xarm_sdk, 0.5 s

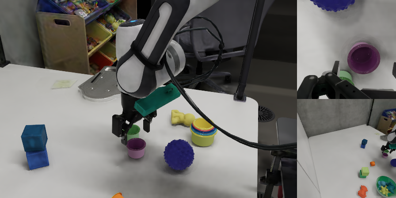R 590 -159 63, 0 0 -100, 50 87 0, 85. Camera 355 543 646, 23 -82 -52, -96 -27 0
arm.set_servo_cartesian([590.3, -158.5, 63.0, -179.9, -0.1, 150.0])
arm.set_gripper_position(825)

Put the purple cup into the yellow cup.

arm.set_servo_cartesian([589.6, -158.0, 41.5, -179.9, -0.2, 150.1])
arm.set_gripper_position(830)
